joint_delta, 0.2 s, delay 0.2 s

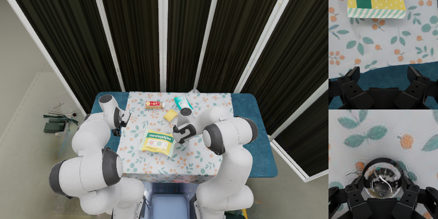R joints 1 20 18 -140 -16 159 14, 447 -79 24, 0 0 -100, -45 -89 0, 66. L joints -1 -16 15 -152 0 134 68, 394 328 188, -1 -7 -100, -98 19 0, 85. Camera -155 23 1248, 56 3 -83, 5 -100 0

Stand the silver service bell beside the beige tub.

R499497500495501502500460 L500500500501500500500501
